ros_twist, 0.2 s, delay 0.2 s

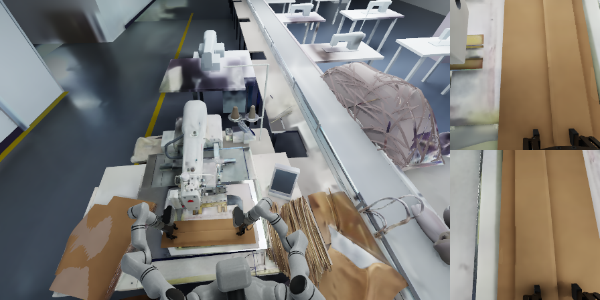R 355 -56 23, 1 34 -94, 100 -3 0, 44. L 371 314 20, -1 -34 -94, -100 4 0, 45. Camera -50 35 1207, 66 -4 -75, -9 -100 -2

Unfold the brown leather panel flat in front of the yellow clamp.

right_twist: {linear: {x: 0.001, y: 0.001, z: 0.002}, angular: {x: 0.00, y: 0.02, z: 0.01}}
right_gripper: {position: 0.000}
left_twist: {linear: {x: 0.003, y: 0.000, z: 0.000}, angular: {x: 0.00, y: -0.02, z: 0.00}}
left_gripper: {position: 0.000}
